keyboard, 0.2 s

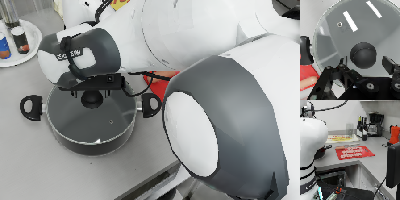R -84 710 508, 0 100 -1, -100 0 -7, 76. Camera 857, 9 81 57, 99 -10 0

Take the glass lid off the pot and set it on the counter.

> x40
